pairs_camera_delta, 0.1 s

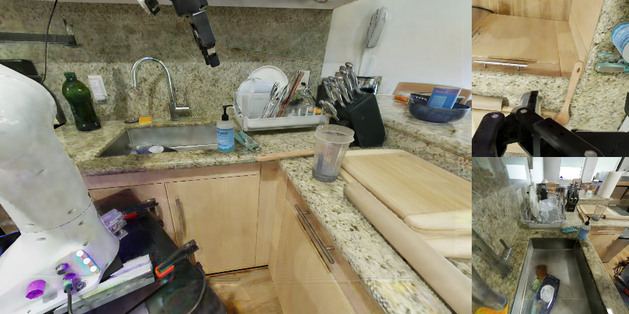R -57 -231 488, 31 79 53, -25 -47 85, 89. Camera 345, -1 -89 -46

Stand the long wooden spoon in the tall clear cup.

position x=+17 y=-3 z=+0 rotation rx=-0.4 ry=+7.6 rz=-1.6
